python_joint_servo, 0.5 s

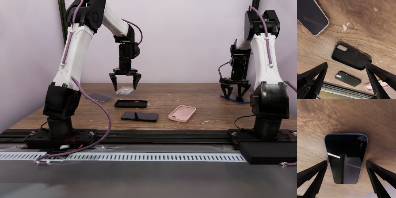R joints -13 133 103 -63 -1 -36, 420 -398 15, -4 3 -100, 39 -92 -4, 88. L joints -23 118 95 -69 1 -46, 351 158 80, -5 3 -100, 40 -92 -5, 87. Camera -477 36 303, 95 1 -32, 1 -100 0
right.servo_j([-0.225, 2.320, 1.795, -1.096, -0.017, -0.627])
right.gripper.move(0.088)
left.servo_j([-0.396, 2.068, 1.653, -1.208, 0.010, -0.803])
left.gripper.move(0.087)

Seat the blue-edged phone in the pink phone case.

left.servo_j([-0.211, 2.052, 1.675, -1.189, 0.021, -0.849])
left.gripper.move(0.088)
